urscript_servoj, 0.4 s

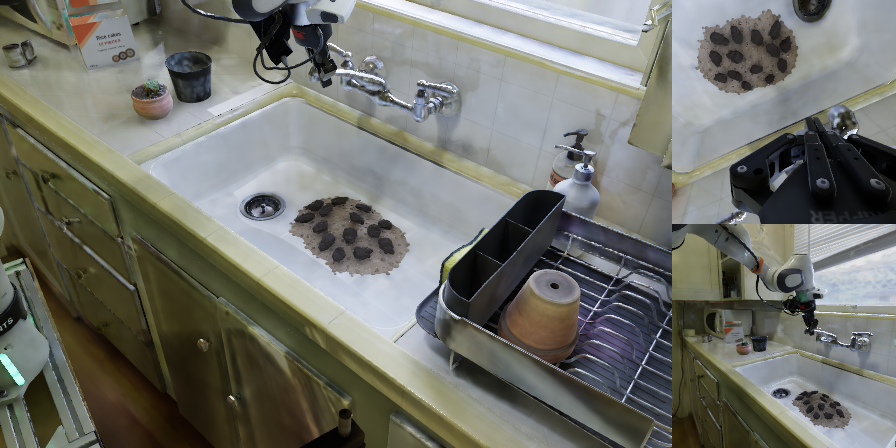R joints 21 16 -14 -103 14 139 11, 706 114 363, 31 14 -94, 17 96 20, 0. Camera 91 -843 918, 43 64 -63, 83 -56 0
servoj([0.3591, 0.2779, -0.2407, -1.8033, 0.2443, 2.4196, 0.1883])
rq_move(255)

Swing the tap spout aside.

servoj([0.4033, 0.3210, -0.2390, -1.7372, 0.2079, 2.4022, 0.2774])
rq_move(134)
